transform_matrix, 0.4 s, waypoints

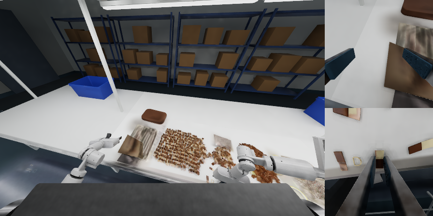R 223 -410 20, 0 0 -100, -34 -94 0, 14. L 509 416 129, 73 2 -69, 0 -100 -3, 94. Base. Camera 59 1 830, 78 0 -63, 0 -100 0
right matrix: 0.940 -0.341 -0.001 0.223 -0.341 -0.940 0.000 -0.410 -0.001 0.001 -1.000 0.020; gripper: 0.014
left matrix: 0.686 0.002 0.727 0.509 -0.017 -1.000 0.019 0.416 0.727 -0.026 -0.686 0.129; gripper: 0.094
base: 0.000 0.000 0.000

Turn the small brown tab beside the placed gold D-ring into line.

right matrix: 0.943 -0.333 -0.004 0.220 -0.333 -0.943 -0.005 -0.412 -0.002 0.006 -1.000 0.015; gripper: 0.009
left matrix: 0.686 0.002 0.727 0.509 -0.017 -1.000 0.020 0.416 0.727 -0.026 -0.686 0.129
base: 0.000 0.000 0.001
